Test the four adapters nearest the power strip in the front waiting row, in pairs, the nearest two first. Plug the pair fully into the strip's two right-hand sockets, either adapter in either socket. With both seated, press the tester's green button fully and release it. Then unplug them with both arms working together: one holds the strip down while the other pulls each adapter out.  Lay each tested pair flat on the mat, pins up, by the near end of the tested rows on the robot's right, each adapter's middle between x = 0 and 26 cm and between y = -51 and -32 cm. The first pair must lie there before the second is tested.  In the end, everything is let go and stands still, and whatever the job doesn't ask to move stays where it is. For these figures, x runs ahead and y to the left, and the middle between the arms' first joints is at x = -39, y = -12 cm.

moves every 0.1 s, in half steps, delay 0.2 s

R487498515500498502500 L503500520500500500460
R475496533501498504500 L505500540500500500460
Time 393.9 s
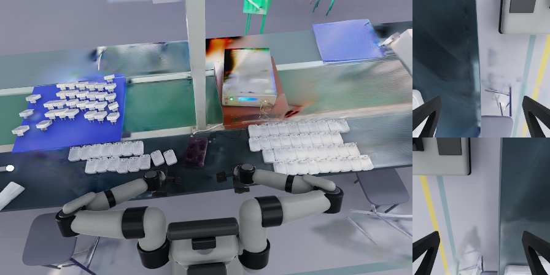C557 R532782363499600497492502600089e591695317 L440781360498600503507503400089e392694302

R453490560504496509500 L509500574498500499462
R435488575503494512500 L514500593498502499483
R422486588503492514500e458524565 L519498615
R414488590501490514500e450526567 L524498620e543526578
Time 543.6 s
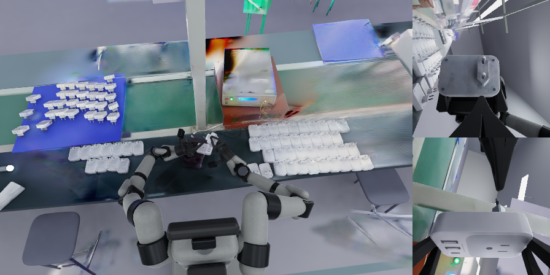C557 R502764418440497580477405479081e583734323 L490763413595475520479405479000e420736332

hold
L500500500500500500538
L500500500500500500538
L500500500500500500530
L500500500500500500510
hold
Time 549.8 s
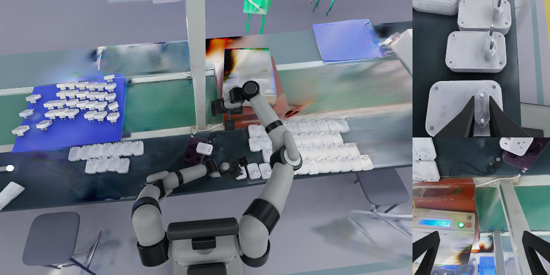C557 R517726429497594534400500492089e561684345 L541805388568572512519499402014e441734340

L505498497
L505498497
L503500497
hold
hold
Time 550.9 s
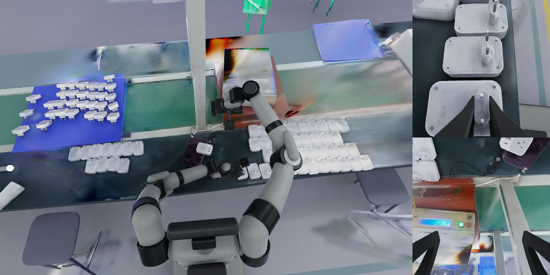C557 R517726429497594534400500492089e561684345 L543805388569571513517501401014e442734340

L498512500
L500512500
L500512500
L498512499
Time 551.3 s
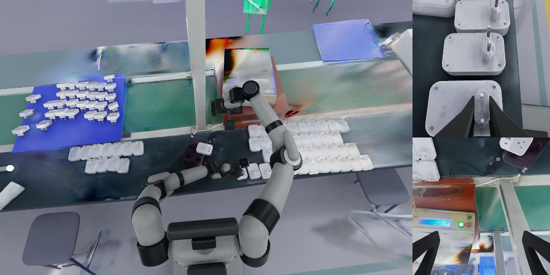C557 R517726429497594534400500492089e561684345 L543807388569571513517501402014e443735340

L498512499
L500500500
hold
hold
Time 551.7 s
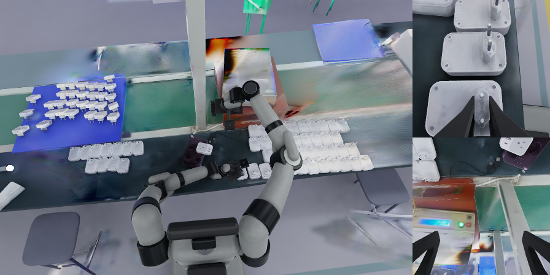C557 R517726429497594534400500492089e561684345 L543807388569571513517502401014e443735340

hold
L496502501
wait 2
L498502500500500500525
L498502500502500500525
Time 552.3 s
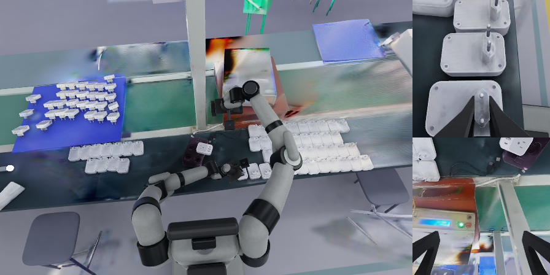C557 R517726429497594534400500492089e561684345 L543807388569571513517501401015e443735340

L500500500502500500521
L498502500500500500505
hold
hold
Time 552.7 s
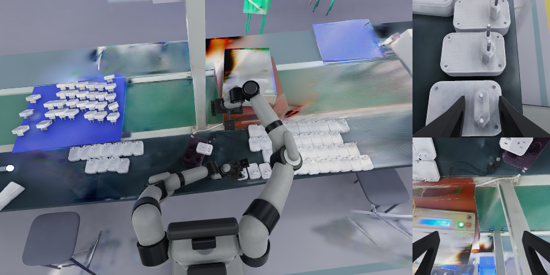C557 R517726429497594534400500492089e561684345 L543807388569571513517501401037e443735340

hold
L494484499
L487466499
L471444501501498498500
L456430504
L425422511501494496500
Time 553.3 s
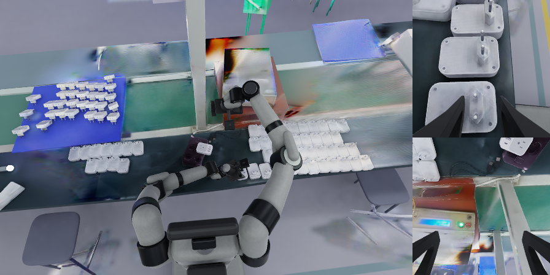C557 R517726429497594534400500492089e561684345 L541799386571570511515500401037e436731339

L403418515503494493500
L375438519503492493500
L365452519503492493500
L358466525503492493500
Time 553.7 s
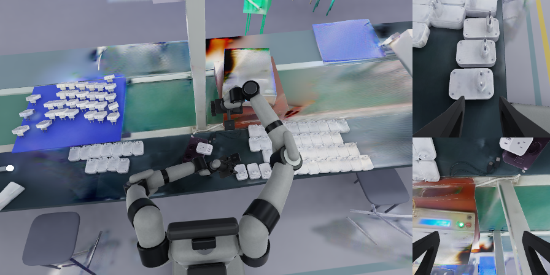C557 R517726429497594534400500492089e561684345 L526786387574566515518501402037e422724335

L359470531503492493500
R491518496500504500500 L363476545503494493500
R484538492500506500500 L369478553502494491500
R471572482500510500500 L375484572502494491500
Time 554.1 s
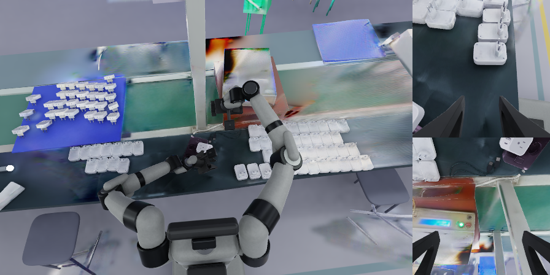C557 R515726429498593536400500493089e562685345 L497779393578560518521502402037e406716326

R468602479498514500500 L381494581500492492500
R461620474498518500500 L399514585500492490500
R457622475498518500500 L414526588500494490500
R453624476500518500500 L448558578500496490500
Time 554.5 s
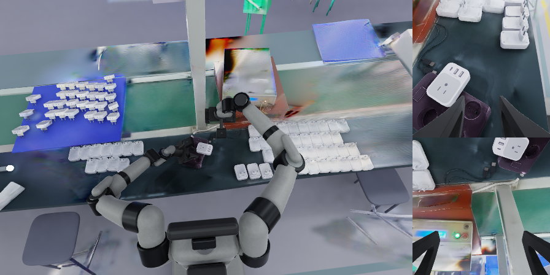C557 R509741426501593536400500502089e565690344 L476777408580556523526502403037e403716324

R452624478500518502500 L484576565502500489500
R446628480499516502500 L513584538500502492500
R446626488499516502500 L523578519499500494500
R450620497500516502500 L519548510
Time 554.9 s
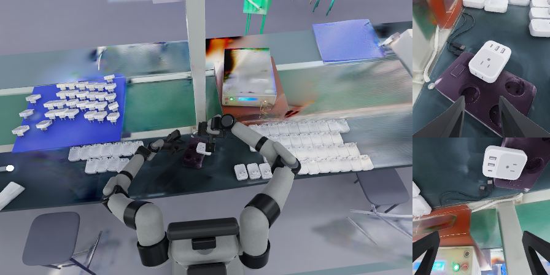C557 R499768422507593536402501517089e562704347 L467793423582552525529501404037e411727329

R455616502500516502500 L514530505
R464598506499512502500 L505512503
R471582507499508502500
R481556508
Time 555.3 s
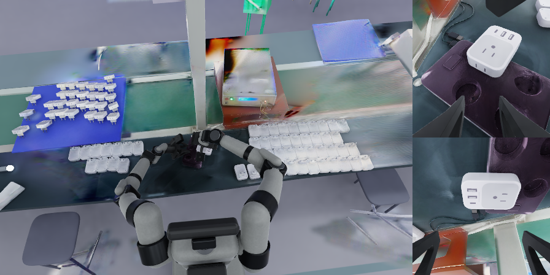C557 R492788423510593535404501527089e555715349 L469799424582551525529500404037e417733331

R489540507
R495520503
R498510500
R498504500
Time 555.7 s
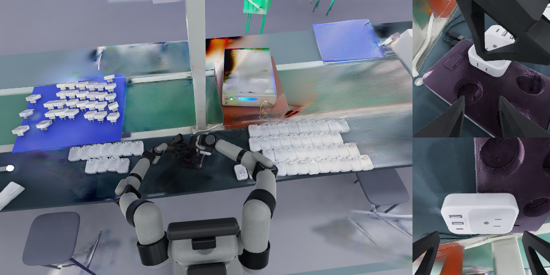C557 R491794424511593535404500529089e551719350 L469798424583550525529501404037e417733332

R498504500
R498504500
R498504500
R498504500
hold
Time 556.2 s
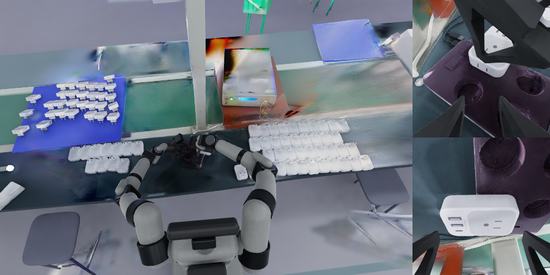C557 R491794424510593535404500528089e550719350 L469798424583550525529501404037e417733332

hold
hold
hold
R502504500 L500500500500500500463
R502508501 L500502500500500500463
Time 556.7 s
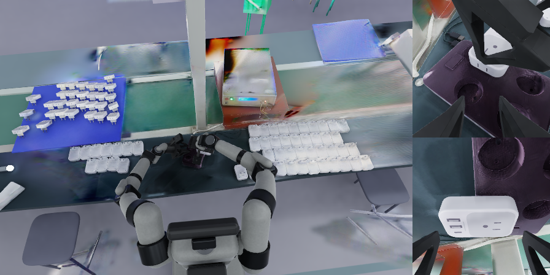C557 R490795424510593535404500528089e550720350 L469798424583550525529501404037e417733332

R505512503500498500500 L500504500500500498477
R504508501
R502508500 L501506498
R500510500 L501504498
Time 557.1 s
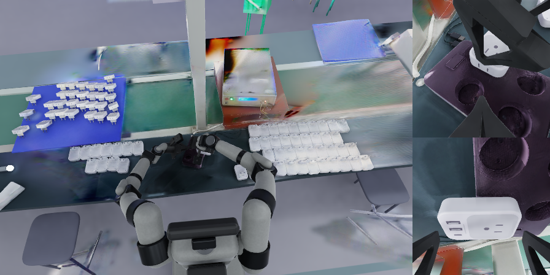C557 R491796425510593535404500528089e550720350 L469799424583550525529501404000e418733332

R502512500 L500504498
R500510498
R500508500 L500504500
R499510502 L500504500
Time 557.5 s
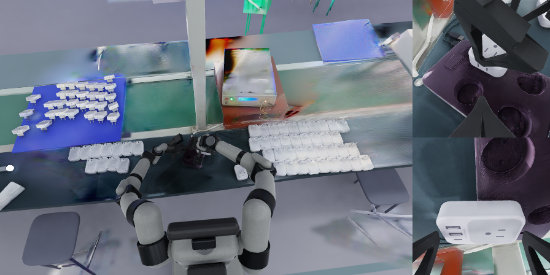C557 R491798425510593535404500528089e549721350 L469799424583550525529501404000e418733332

R500512502 L502506500
R500508500 L500504498
R500508498 L501506498
R498510500 L500506498
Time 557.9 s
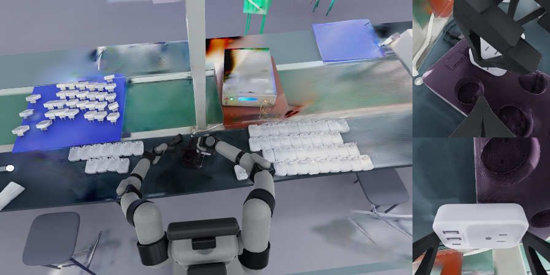C557 R492800426510593535404500528089e548722350 L469800424583550525529501404000e418734332

R500512500 L500506498
R500510498 L500504500
R500504498 L500506500
L502508500
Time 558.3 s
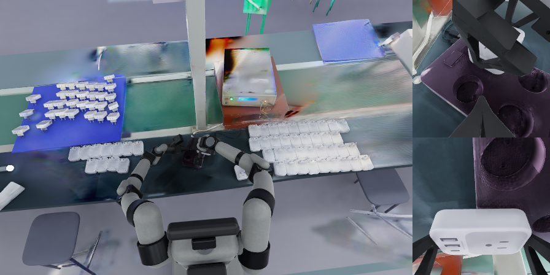C557 R492802426510593535404500528089e548723350 L469800424583550525529500404000e419734332

L501510498
L501510498
L502510500
L500510500
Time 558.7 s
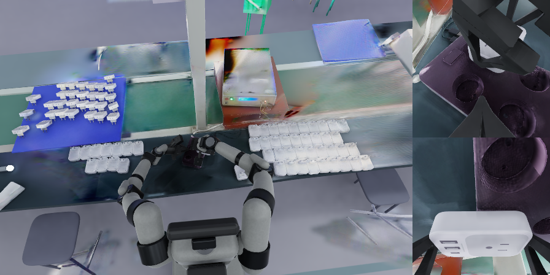C557 R492802426510593535404500528089e548723350 L469802424583550525529501404000e420735333

L501512498
L500500500
L500500500500500500500
hold
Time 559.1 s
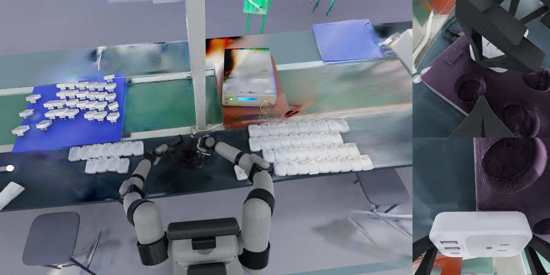C557 R491802426510593535404500528089e548723350 L469802425583549526529501404000e420735333

hold
R500500500500500500460 L500506498
R500500500500500500460 L500510498
R500500500500500500460 L499514496
R500500500500500500460 L499514494
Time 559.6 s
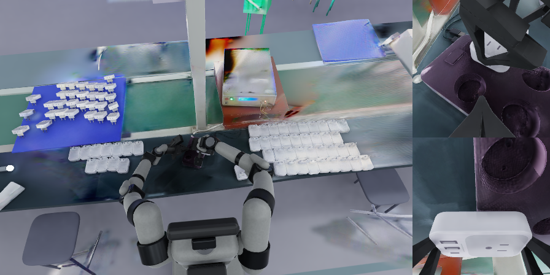C557 R491802426510593535404500528081e548723350 L469802425583549526529502404000e421735333

R500500500500500500460 L498514492
L500514492
L499514494
L499512494
L500514492
L499512494
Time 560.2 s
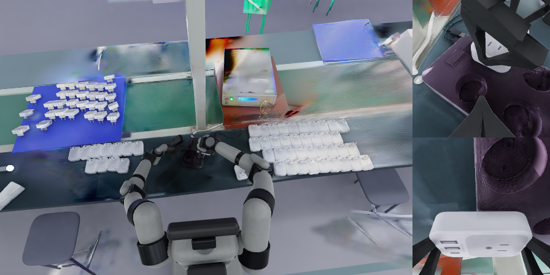C557 R492802426510593535404500528081e548723350 L469802425584548526528502404000e421736333

L500512492
L501510494
R500490500 L501510494
R500478500 L501510494
R500470500 L501510494
R498462500 L499512494
R497456507 L498512492
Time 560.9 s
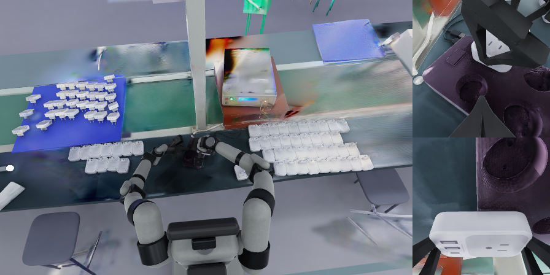C557 R492800425510593534404500528081e549722350 L469802425584548526528502404000e421736333

R499458504 L497510495
R501464504503500503490 L490496494494500499500
R503464505505500505490 L484482492491500498500
R510464506512502518490 L471466492478498487500
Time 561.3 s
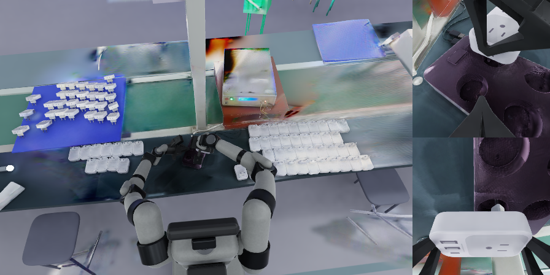C557 R490794425508593535404498526081e552720349 L469802425584548525528502404000e421735333

R510462506521504530490 L465452498470496476500
R517462502528504541490 L466434506461494466500
R521468495530502548490 L468428505454494461500
R529470491532502550490 L485426497449492458500
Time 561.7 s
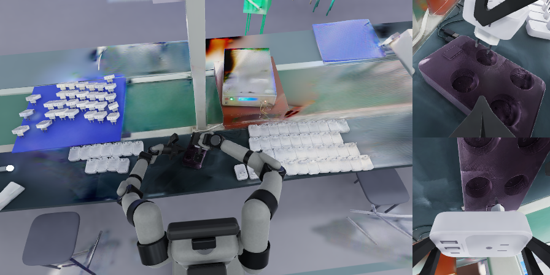C557 R489784426489587548406475524081e562718345 L464796421590540516528476407000e419734333

R531466493535504551490 L510424491451494456500
R530466489535504551490 L525428486451496458500
R530464489533502552490 L529432483451496458500
R536468485533502552490 L537436481451496458500
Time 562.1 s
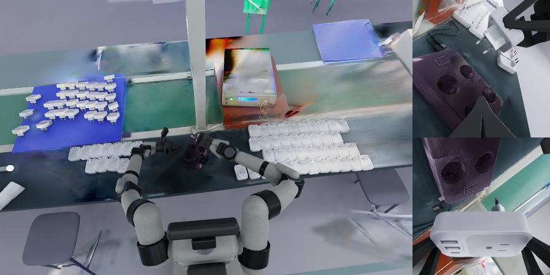C557 R492776424456559568427433511082e577722334 L464783418599513511517432429000e419731334

R537468483535502553490 L542442476451496458500
R534476480532502550490 L539448474450496460500
R532478478529502547490 L537454475450496460500
R525478482526502539490 L544462479455496467500
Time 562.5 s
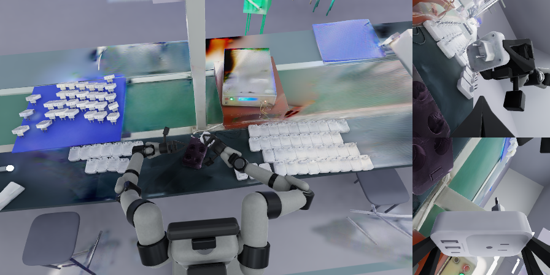C557 R497769421442526577453412494082e582728327 L472771414599489512496412453000e418731333

R523482486520504534490 L554464485465496471500
R519490493514504523490 L565468497480500484500
R514494499508504517490e496542476 L569476504492500494500
R506494501504502509490e496540476 L558478509
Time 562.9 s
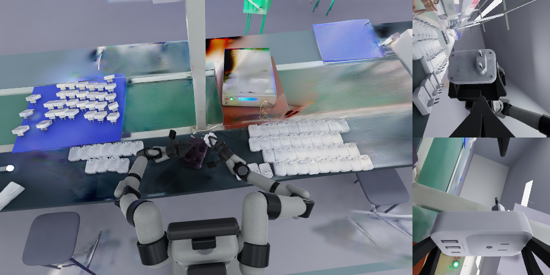C557 R502765418440498580476405479082e583736321 L483765412595475520480405477000e418735331

R499500494 L546476506
R492508492 L520488506
R496502499 L507490504
L501494504
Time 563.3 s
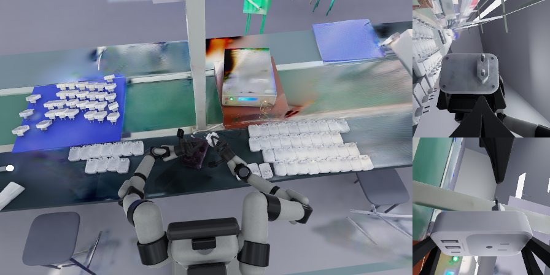C557 R503765418440495580479405478082e583740319 L490763412595474519479405477000e420737332

L503492503
L503492503
L503492503
L500494502
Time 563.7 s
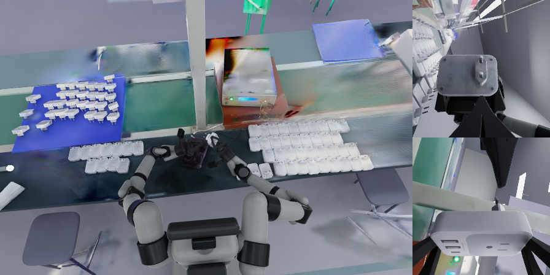C557 R503765418440495580478405478082e583740319 L491763413595474519478405477000e420737332

L502496501
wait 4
L500500500500500500538
L500500500500500500538
L500500500500500500530
L500500500500500500510
hold
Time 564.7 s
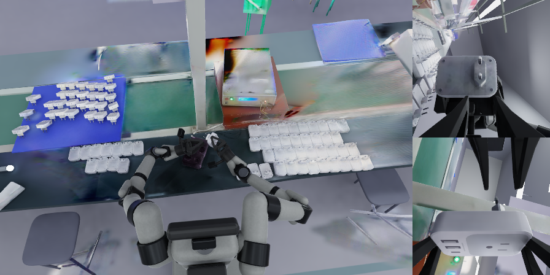C557 R502765418440495580478405478082e583740319 L491763413595474519478405477036e420737332

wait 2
L512496507
L524494515
L532488523
L533484527
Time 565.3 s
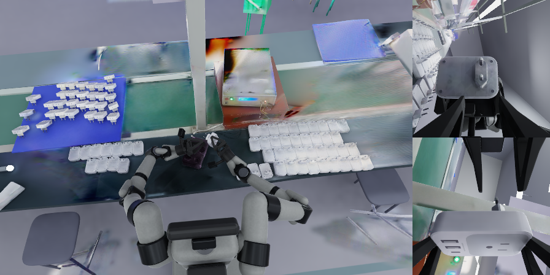C557 R502765418440495580479405478082e583740319 L494762414594473519478405478037e423736334

L527484527
L522486522
L511492510
L503496503
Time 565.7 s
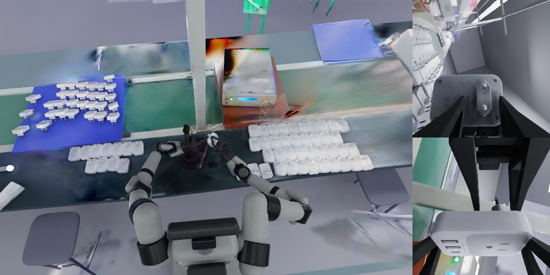C557 R502765418440495580479405478082e583740319 L499761419594474520479405477037e427735337

hold
L496498501
L496498501
L496498501
hold
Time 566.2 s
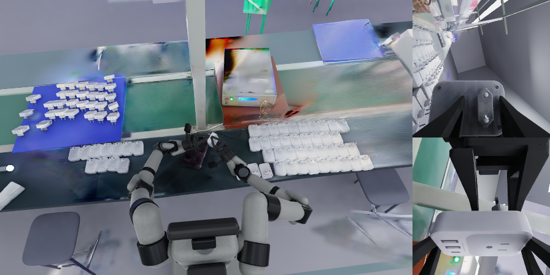C557 R502765418440495580479405478082e583740319 L499761419595474520479405477037e428735338

hold
hold
hold
L500496500498500500463
L498494499498500500463
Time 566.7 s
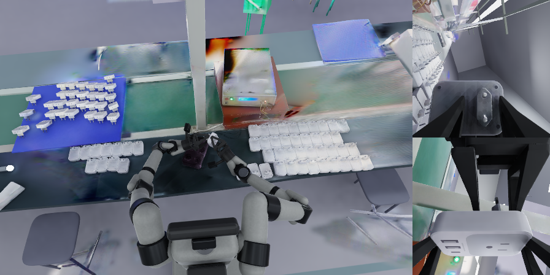C557 R502765418440495580479405478082e583740319 L499760419595474520479405477037e428735338

L498496499500500500477
L500498498500500500487
L502498500500500500487
L502498500500500500487
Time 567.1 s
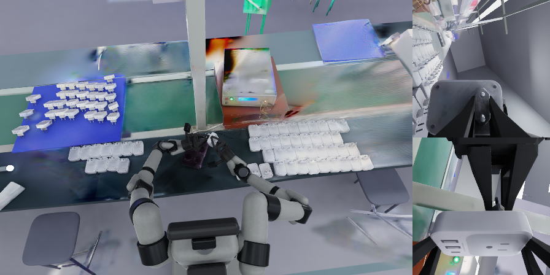C557 R502765418440495580478405478082e583740319 L499760419595474519479405478014e428735338

R502502500500500500514
R502502500500500500509
R502502500500500500509
hold
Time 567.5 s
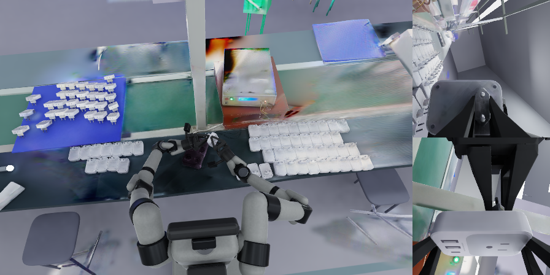C557 R502765418440495580479405478088e583740319 L499759419595474519479405478014e428735338

hold
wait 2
R512498491499500496500 L493502504
R526492481497500495500 L484502510
R533476482491496478500 L480510513503502505490
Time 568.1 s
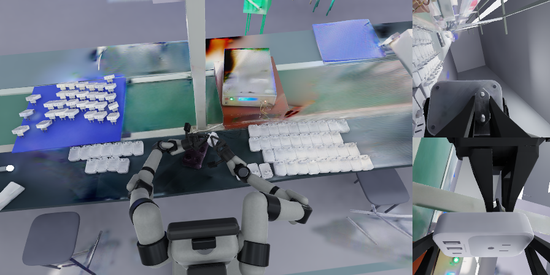C557 R503764418440495580478405478089e584737318 L499759419595474520478405478014e428734338

R527462485483494463500e549420482 L483516514509502510490
R523438495480492449500e547390491 L500530508521508518490
R522430497477490444500 L512546506533512525490
R522434499473488438500 L543548498541514534490
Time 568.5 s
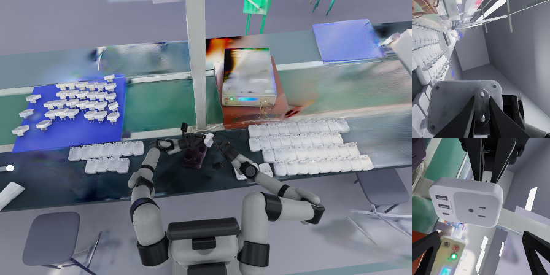C557 R507757414437517576458410485089e591724316 L494765421597481516486405472014e431731341

R522424507478488440500 L568542492546516539490
R522418522480490439500 L587536486549518542490
R519420530478490440500 L588538481547518544490
R516424541478490441500 L590530479547518542490
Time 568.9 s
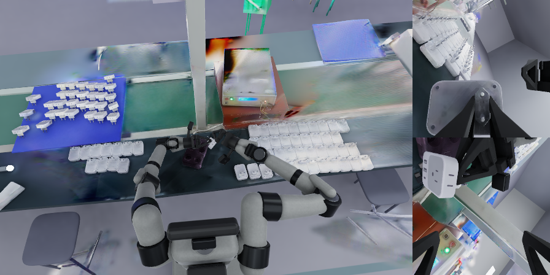C557 R511746414447557563424435495089e593704320 L505775420600505504506417445014e436729343

R506426544479486445500 L588528479549516542490
R500432545477486448500 L590524481549516542490
R496434546480488449500 L592520482549518542490
R491442539484488459500 L589526483549518542490
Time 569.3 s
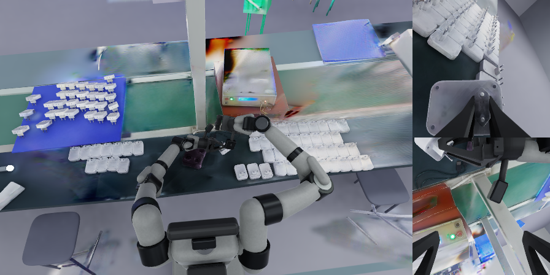C557 R517735422474585546404472498089e582695331 L522783415594535499521443420014e439730343

R486454528486488466500 L589530483551518542490
R490470519488492476500 L571544487548518540490
R489478513492494483500 L555552491546516537490
R489488505496498493500 L527558500531510528490
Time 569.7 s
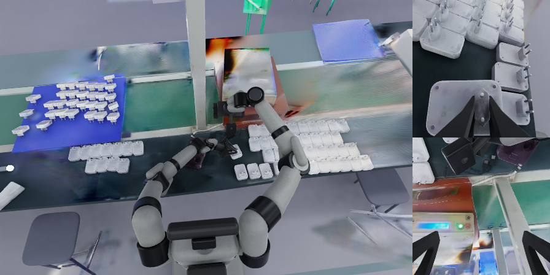C557 R518727429495593536400497493089e567688343 L538791411579561505522480405014e447728344

R492496500 L511560502521508520490
L503548503511504510490
L503542495
L507516496
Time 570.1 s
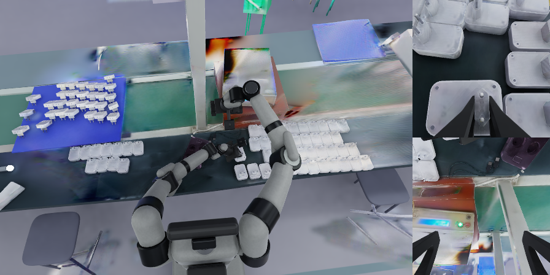C557 R517725429497594534400500491089e561685346 L540802412569571513519499402014e455729345

L508500500
L505496503
L505496503
L505496503
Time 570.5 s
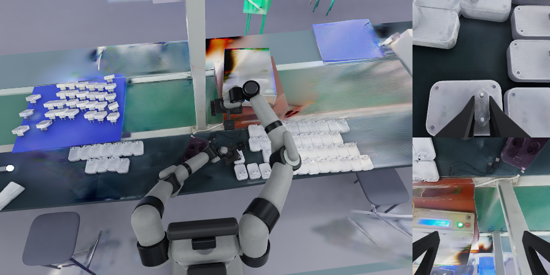C557 R516725429497594534400500492089e561685346 L541805411569571512519498402014e456730344

L503496503
L502496501
hold
hold
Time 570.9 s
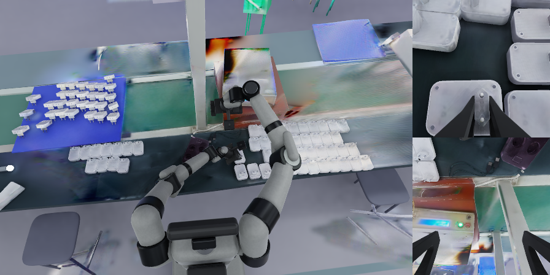C557 R516725429497594534400500492089e561685346 L541805411569571512518499402014e457730344

L499506502502502500490
L498510500
L500510498
L503510495500502500490
L503510497
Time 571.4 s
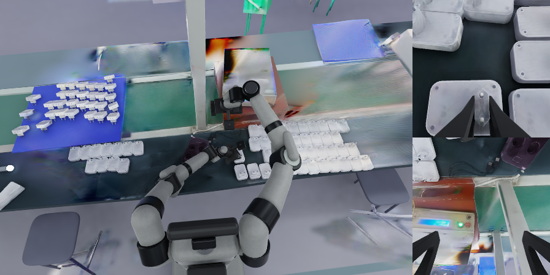C557 R516725429497594534400500492089e561685346 L541805412569571513518501402014e457730344

L505508497
L505508497
L500500500
L500500500
